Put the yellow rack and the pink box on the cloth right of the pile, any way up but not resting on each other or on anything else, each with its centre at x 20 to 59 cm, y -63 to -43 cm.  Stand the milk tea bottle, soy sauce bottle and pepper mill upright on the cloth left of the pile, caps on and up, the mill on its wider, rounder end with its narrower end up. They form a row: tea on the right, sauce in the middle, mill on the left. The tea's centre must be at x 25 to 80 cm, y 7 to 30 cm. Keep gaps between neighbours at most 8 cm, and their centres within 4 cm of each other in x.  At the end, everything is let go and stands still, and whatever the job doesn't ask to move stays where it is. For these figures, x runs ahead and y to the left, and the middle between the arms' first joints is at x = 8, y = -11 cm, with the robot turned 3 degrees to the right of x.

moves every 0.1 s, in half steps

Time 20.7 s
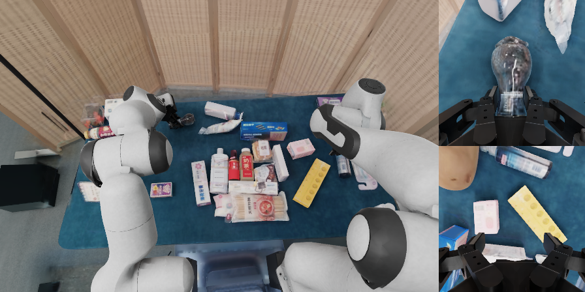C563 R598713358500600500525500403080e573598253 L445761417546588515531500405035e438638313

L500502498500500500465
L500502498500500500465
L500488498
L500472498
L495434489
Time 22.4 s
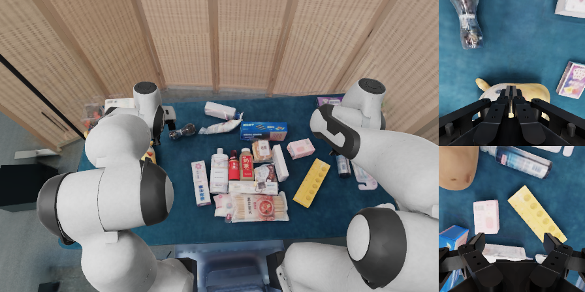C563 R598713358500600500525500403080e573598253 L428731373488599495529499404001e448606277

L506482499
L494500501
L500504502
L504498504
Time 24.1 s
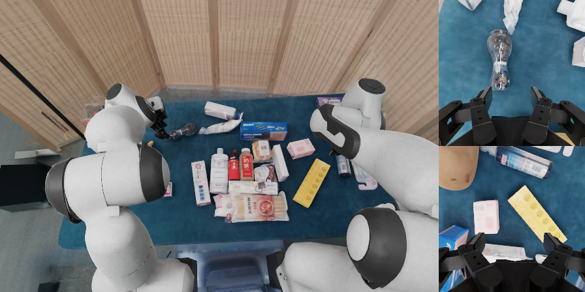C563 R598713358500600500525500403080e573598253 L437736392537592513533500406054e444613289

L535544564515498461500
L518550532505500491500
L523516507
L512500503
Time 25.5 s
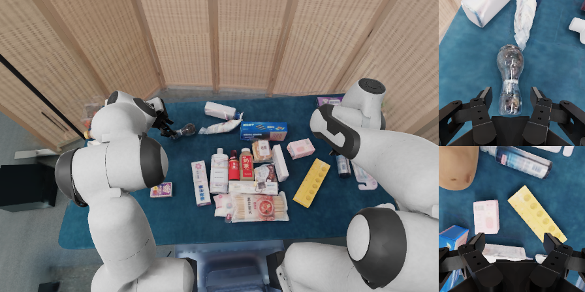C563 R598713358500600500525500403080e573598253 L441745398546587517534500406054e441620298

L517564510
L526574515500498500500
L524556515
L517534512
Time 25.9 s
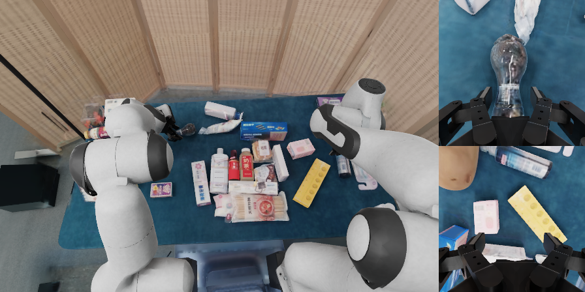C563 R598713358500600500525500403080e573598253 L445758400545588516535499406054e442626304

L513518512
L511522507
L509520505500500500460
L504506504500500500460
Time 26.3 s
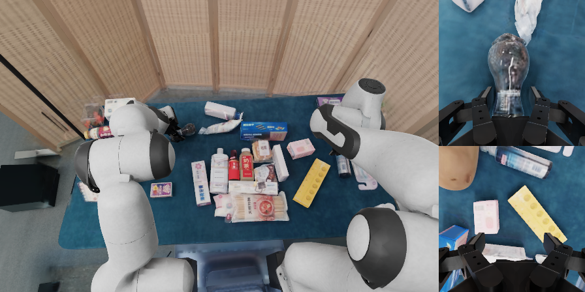C563 R598713358500600500525500403080e573598253 L447762400545588516535499406046e442629306

L499496506500500500460
L498498502500500500460
L500500500500500500465
L500500500500500500465
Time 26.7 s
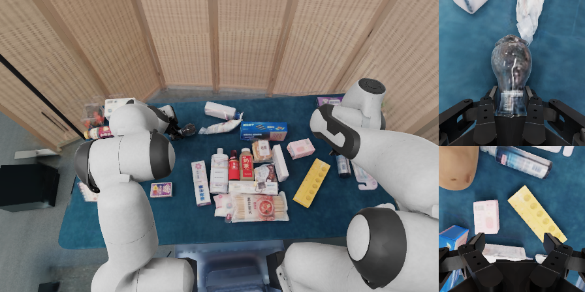C563 R598713358500600500525500403080e573598253 L447761401545588516535500406035e442628306

L500486500500500500465
L500470500
L498428498
L499400494
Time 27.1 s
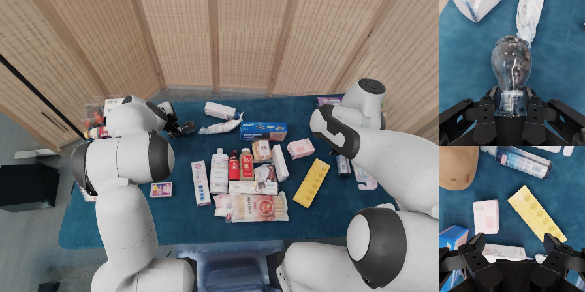C563 R598713358500600500525500403080e573598253 L447752401545588517535500406035e443624302

L488378468
L478378443
L462408413489502529490
L455436404481502558490
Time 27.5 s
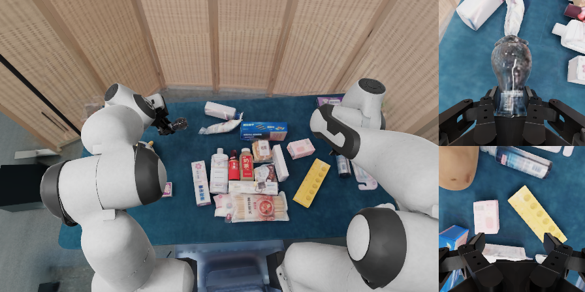C563 R598713358500600500525500403080e573598253 L440731389534593512534500406035e443610284

L456462392478502572490
L452470380481502562490
L451484416488500537490
L453478418490500537490
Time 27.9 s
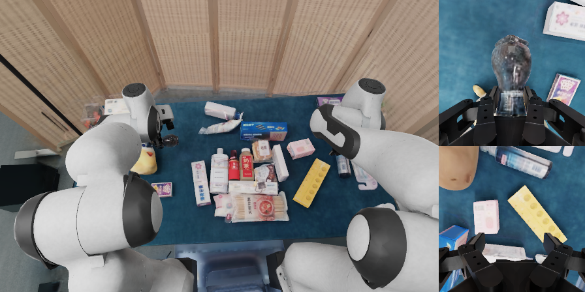C563 R598713358500600500525500403080e573598253 L431725368497600499532500405035e444602266

L453478404484502549490
L441472366481502562490
L441462366485502559490
L436468372483502558490
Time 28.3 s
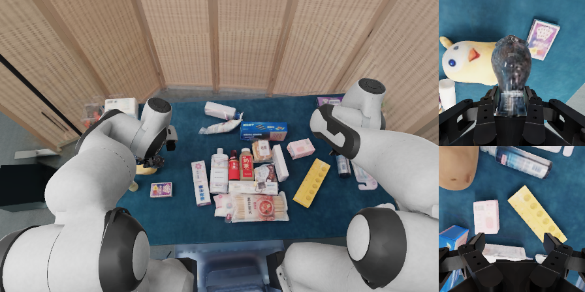C563 R598713358500600500525500403080e573598253 L419720342457589486531500405035e442599251

L442472376483502558490
L442474376483502562490
L440476376480504568490
L449506387481504562490
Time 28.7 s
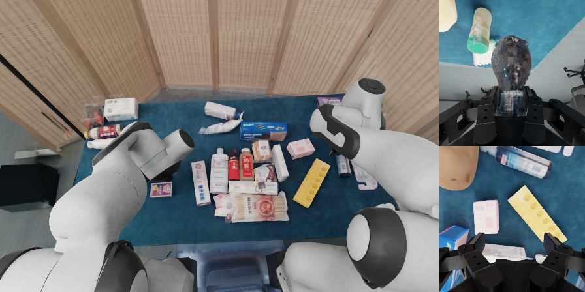C563 R598713358500600500525500403080e573598253 L407715316422558476529500404035e444598244

L457534402484504552490
L467582436493502527490
L477610457499500508490
L487602486
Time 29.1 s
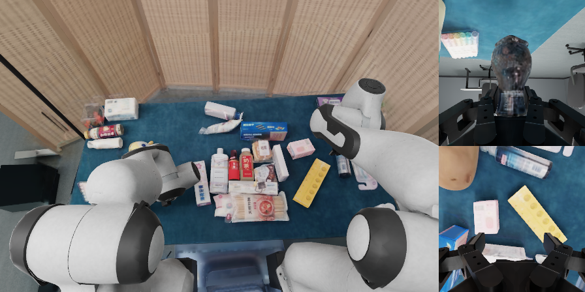C563 R598713358500600500525500403080e573598253 L401732302413542474528499404035e447600260

L492576497
L501550510
L501538506
L500528502
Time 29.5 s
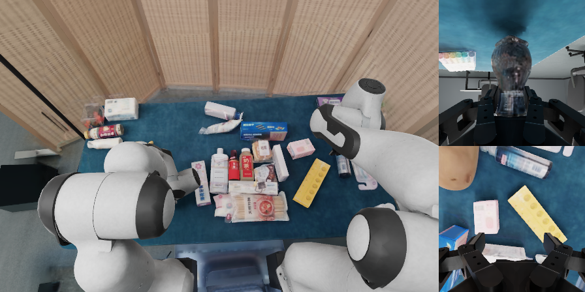C563 R598713358500600500525500403080e573598253 L401743302413542474528499404035e449605274

L500522504
L498518504
L498514504
L500508502
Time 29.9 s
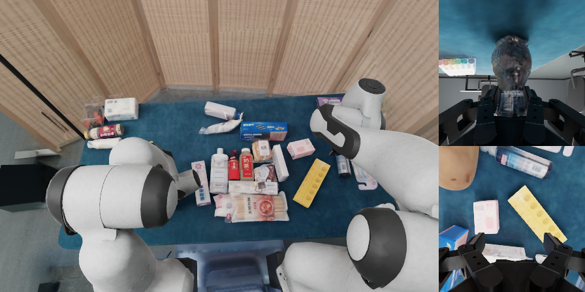C563 R598713358500600500525500403080e573598253 L400746302413542474528499404035e450607279

hold
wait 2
L500506502
L500512502
L500514500
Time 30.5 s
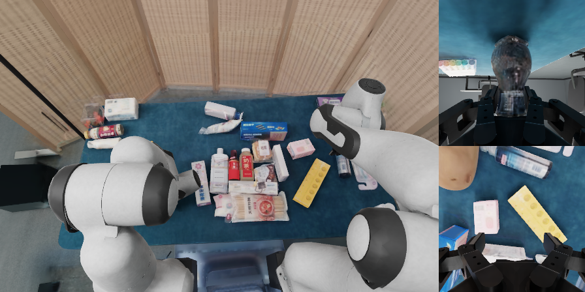C563 R598713358500600500525500403080e573598253 L400747302413542474528500404035e450607280

L500500500
L500500500500500500490
hold
hold
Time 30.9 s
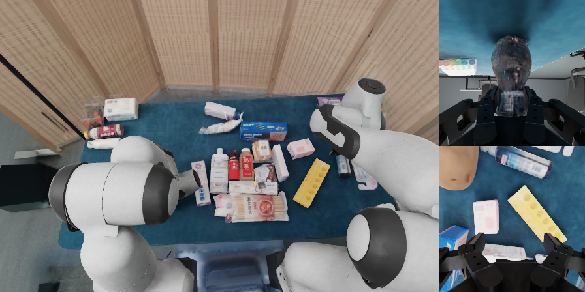C563 R598713358500600500525500403080e573598253 L400747302413541474528500404035e450607280

hold
L500498500500500500532
L500498500500500500532
L500498500500500500532
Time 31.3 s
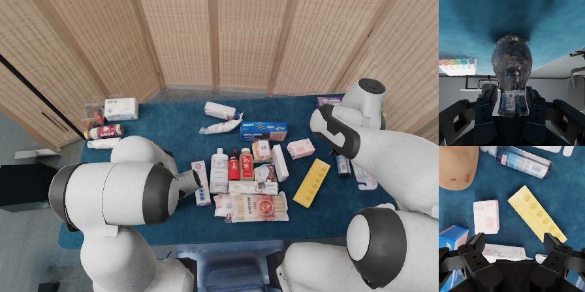C563 R598713358500600500525500403080e573598253 L400747302413541474528500404046e450607280

L500498500500500500524
L500498500500500500516
L500498500500500500508
hold
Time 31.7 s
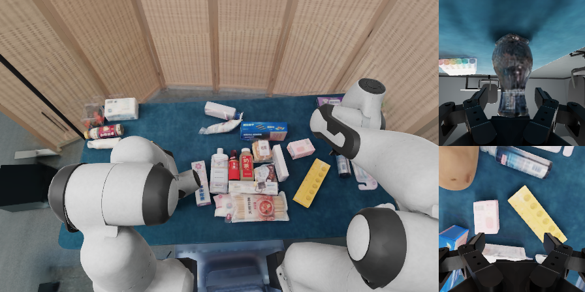C563 R598713358500600500525500403080e573598253 L400746303413541474528500404066e450607279

hold
L514494502
L527488507
L562476523
L586470536
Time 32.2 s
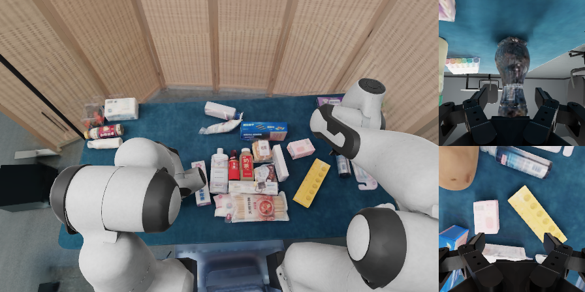C563 R598713358500600500525500403080e573598253 L408743305413542475528500404066e452606276

L600478554486518482500
L598490562472536465500
L597498570465542454500
L606500579463544453500
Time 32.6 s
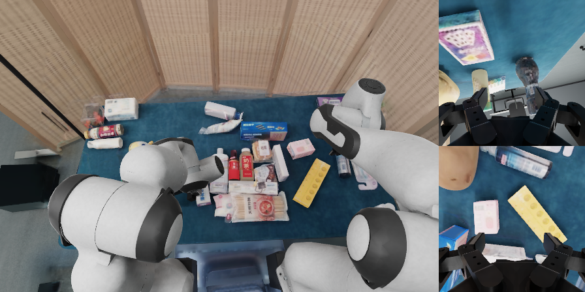C563 R598713358500600500525500403080e573598253 L429741320421559487498476403066e454603269

L621508589463546453470
L619508588463546453470
L615508586463544453473
L615508588463544451482
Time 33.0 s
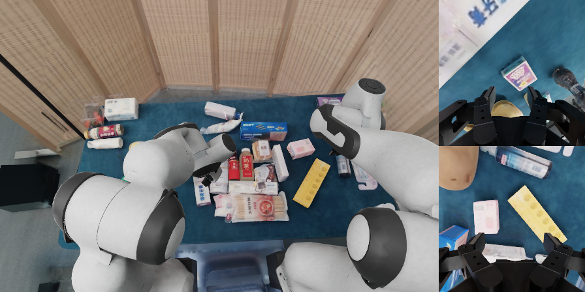C563 R598713358500600500525500403080e573598253 L454742338442581493455460420041e455604270

L619508588461546451490
L619508588461546451500
L619506588461546453500
L621506589461546453500
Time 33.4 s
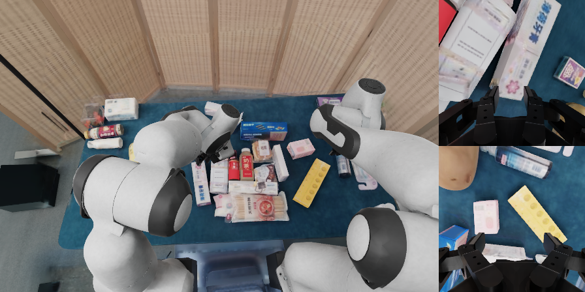C563 R598713358500600500525500403080e573598253 L479743356469594485418465455036e457610283

L621506587461546453500
L621504589461544453500
L609504581463540457500
L600502576466538460500
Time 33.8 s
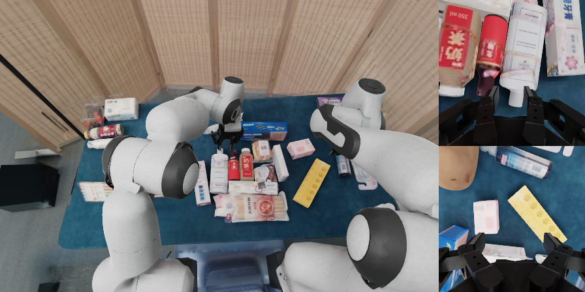C563 R598713358500600500525500403080e573598253 L502744373492594466401489492036e459624301

L572502553477528471500
L548500536484516482500
L521498512493508493500
L507498505
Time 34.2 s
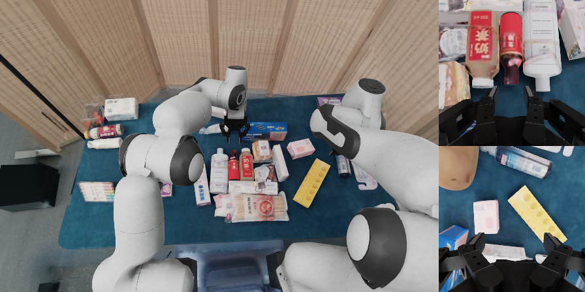C563 R598713358500600500525500403080e573598253 L511744379499591457400500503036e460636310

hold
L500504498
L500504502
L500504502
hold
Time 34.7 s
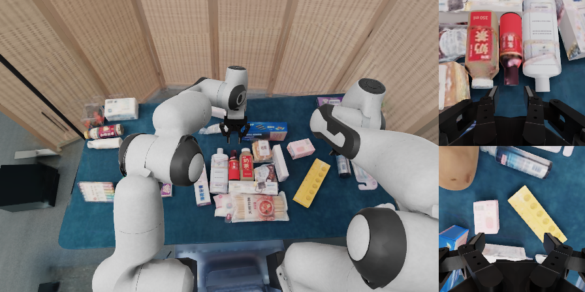C563 R598713358500600500525500403080e573598253 L511744379499591457400500503036e460636310

hold
hold
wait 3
L499516494
L496532485500498500500
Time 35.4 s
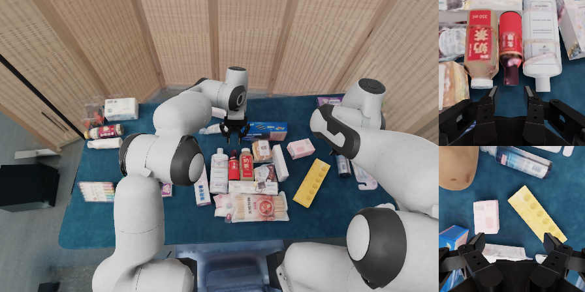C563 R598713358500600500525500403080e573598253 L511746378498591458400500503036e460636310

L494546479
L497546477
L500536482
L500530484
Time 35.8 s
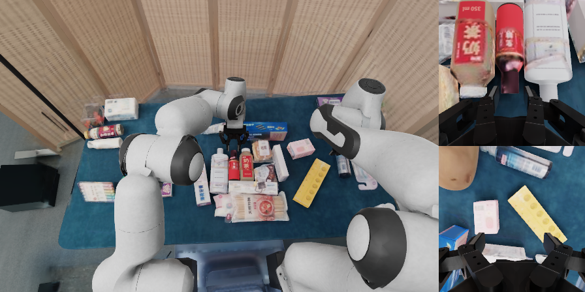C563 R598713358500600500525500403080e573598253 L510755374499590457400500503036e460637311

L499526488
L499526488
L499526488
L500526486
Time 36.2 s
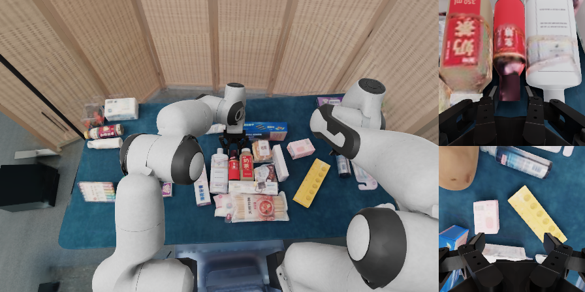C563 R598713358500600500525500403080e573598253 L510760372499591458400500503036e460638311

L499514492502498500464
L500504496500498500464
L498498498500500500467
L498496498500500500473
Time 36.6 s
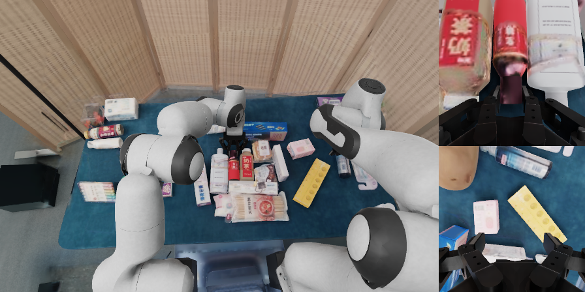C563 R598713358500600500525500403080e573598253 L510761372499591458400500502027e460638311

L498496498500500500473
L498496498500500500473
hold
L500484500
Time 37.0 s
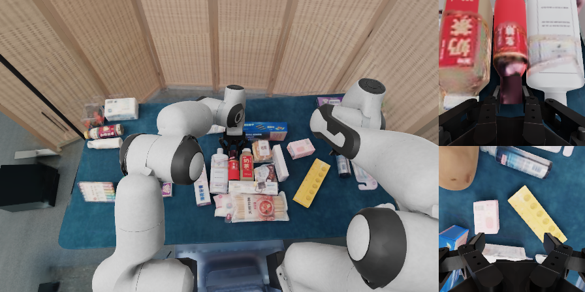C563 R598713358500600500525500403080e573598253 L510761371499591458400500502027e460637311

L500470500
L498430498
L498402496
L478380481
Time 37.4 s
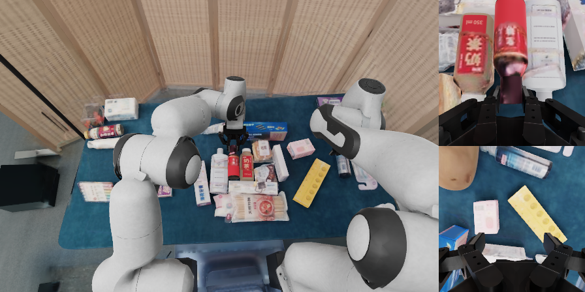C563 R598713358500600500525500403080e573598253 L509746372499591459400499502027e458629305

L460376467
L441412453512480518490
L441442453528462535490
L433472436539454549490
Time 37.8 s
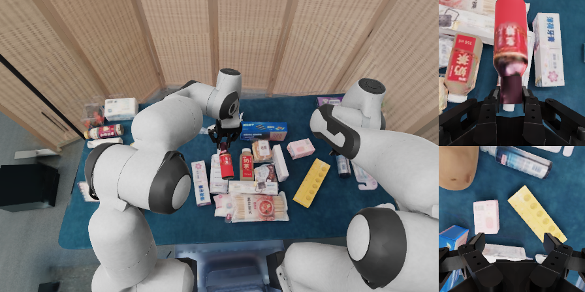C563 R598713358500600500525500403080e573598253 L497729363489595469403483482027e456613288

L418476422540450553490
L395474419540450551490
L391474417541452549490
L391476415540452551490
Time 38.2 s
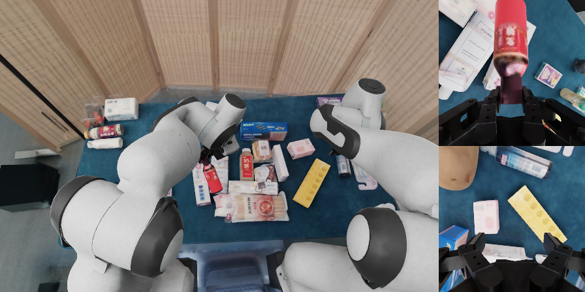C563 R598713358500600500525500403080e573598253 L475723346461591487429461441027e455602264

L393476415540450551490
L393472417538452551490
L393470417538452551490
L393470415538452551490
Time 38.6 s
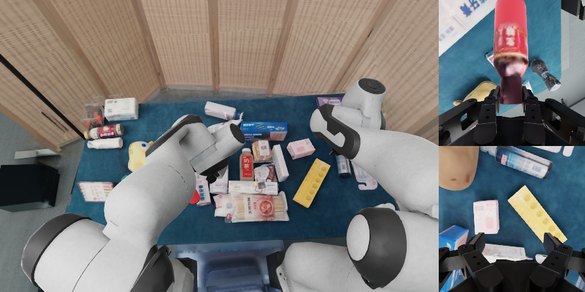C563 R598713358500600500525500403080e573598253 L452718328433574491473464411027e453599248

L395472415538452551490
L398474422538450551490
L406478427540450553490
L424502443531460542490
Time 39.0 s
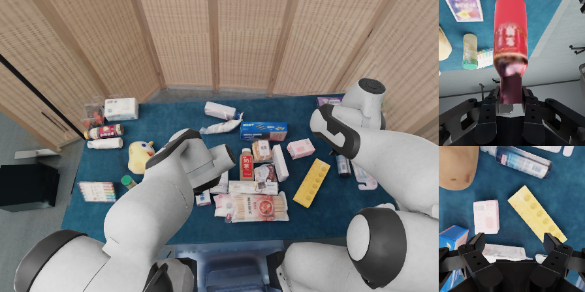C563 R598713358500600500525500403080e573598253 L431713310415549480518490402027e454599244

L437526452522470533490
L463554472512486516490
L478562485503498506490
L496554500
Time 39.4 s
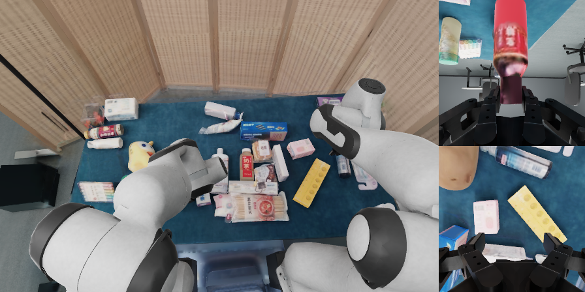C563 R598713358500600500525500403080e573598253 L424724304413542475528500404027e454599254

L496538504
L499526508
L501520506
L500516504
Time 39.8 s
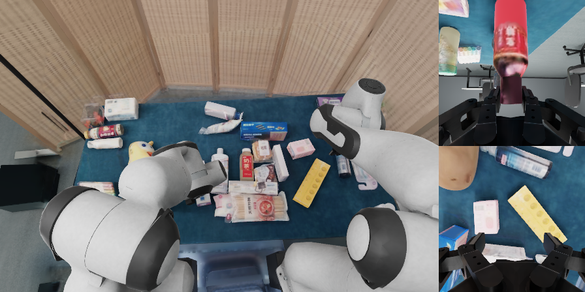C563 R598713358500600500525500403080e573598253 L424729304413542475528500404027e454601261

L500512504
L500506504
L502502504
L502502504
L502502504
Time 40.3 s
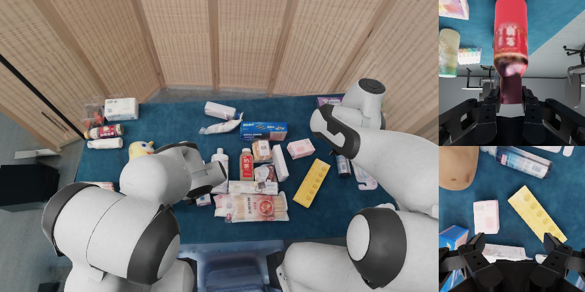C563 R598713358500600500525500403080e573598253 L424730304413542475528500404027e454601263

hold
hold
hold
hold
L500502500500500498525
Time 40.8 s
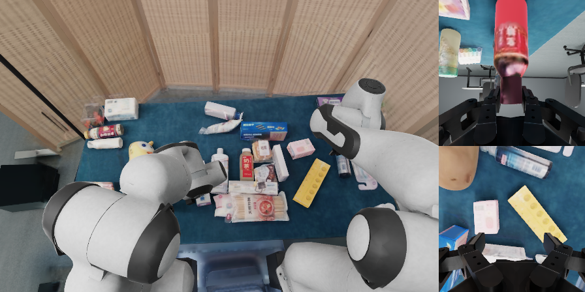C563 R598713358500600500525500403080e573598253 L424730305413541475528500404027e454601263

L500500500500500498525
L500500500500500498525
L498496498498500500518
L498496498498500500510
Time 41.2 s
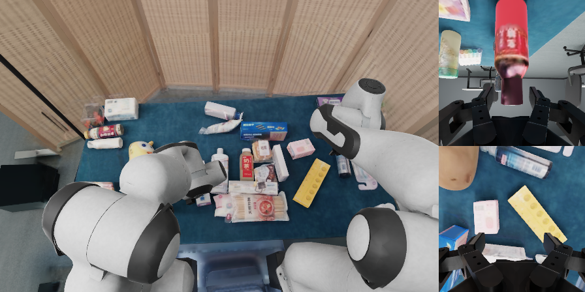C563 R598713358500600500525500403080e573598253 L424730305413542475528500404051e454601263

hold
hold
hold
L512490501
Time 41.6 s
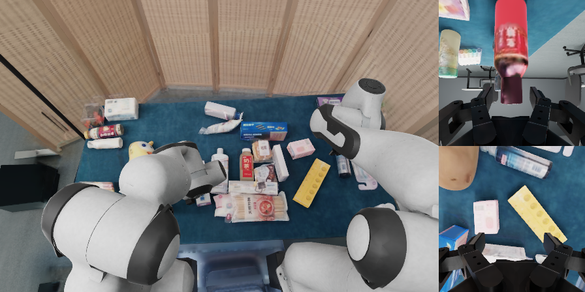C563 R598713358500600500525500403080e573598253 L424730305413542475528499404052e454601263

L522482505
L552468520502500502500
L575460529
L591476545484520484500
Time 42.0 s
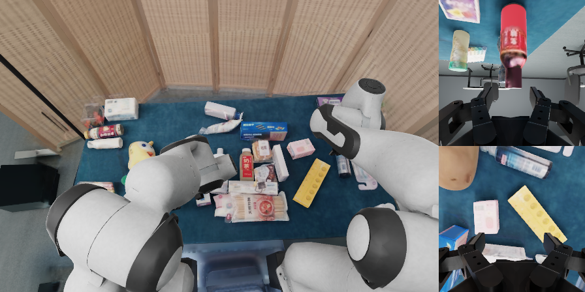C563 R598713358500600500525500403080e573598253 L435724309413543477525497403052e456601260

L591496551468538464500
L596512559463546451500
L607512569462548449500
L620518578462550447522
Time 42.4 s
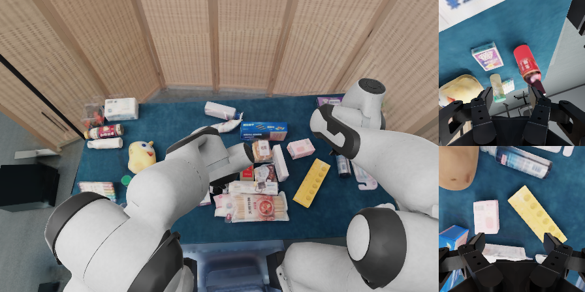C563 R598713358500600500525500403080e573598253 L457726323427567490484469406054e457600257

L618520574462550449522
L614520574460550449519
L618518574460550449511
L620518576460548449500
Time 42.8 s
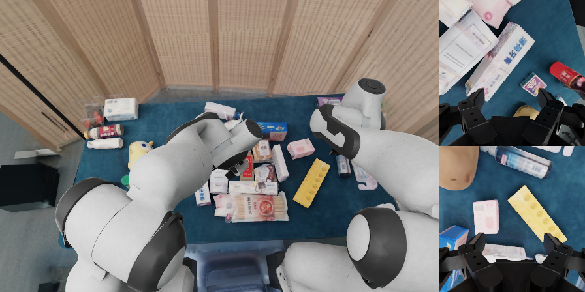C563 R598713358500600500525500403080e573598253 L482729338453588491438460433074e457602265

L618518574460548449500
L618518574458550449500
L620516574458550447500
L622516575458550449500
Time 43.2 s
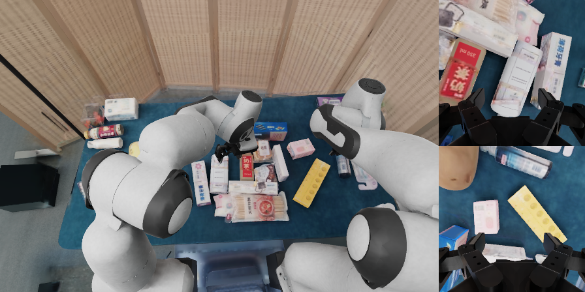C563 R598713358500600500525500403080e573598253 L507733354483596476406477473074e458611284

L620514574458550449500
L595524551466538462500
L567534530475526473500
L530538499489514487500
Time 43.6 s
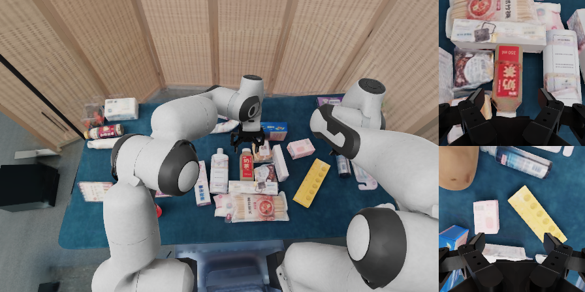C563 R598713358500600500525500403080e573598253 L524739362499591458400499501074e459627303

L514534487
L499520488
L498508496
hold
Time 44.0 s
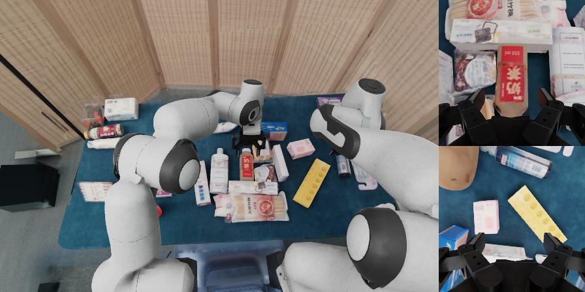C563 R598713358500600500525500403080e573598253 L525743361500591458400500502074e459628305

hold
hold
hold
L499516492
L500530486500502502500
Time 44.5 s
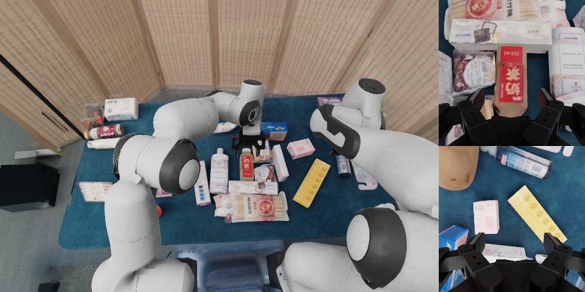C563 R598713358500600500525500403080e573598253 L524744360499590457400500502074e459628305

L501548478
L503556476
L500546480
L497534488
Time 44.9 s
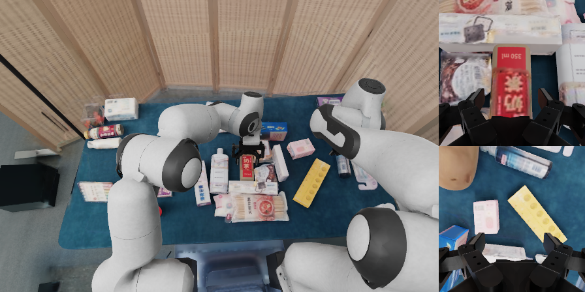C563 R598713358500600500525500403080e573598253 L525754355498590457400500503074e460630306

L499522494
L501522492
L503516494502502500460
L500506500502502500460
